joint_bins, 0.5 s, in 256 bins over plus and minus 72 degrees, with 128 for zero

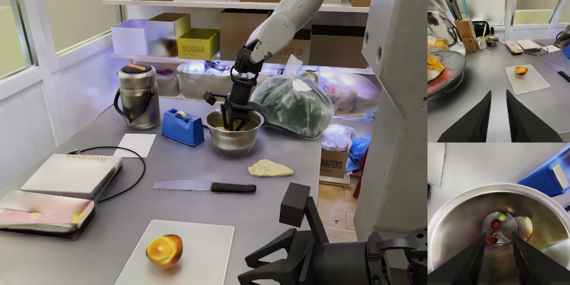R joints -46 -61 89 106 -92 -38 -32, 441 -241 74, 23 11 -97, 42 -91 -1, 46. L joints -53 28 27 -120 30 9 20, 336 432 216, 89 -22 -41, -25 -97 0, 27. Camera 329 766 580, 14 -87 -48, -99 -16 -1

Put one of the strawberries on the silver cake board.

135 133 123 122 111 143 119 127 128 128 128 128 128 128 128 79
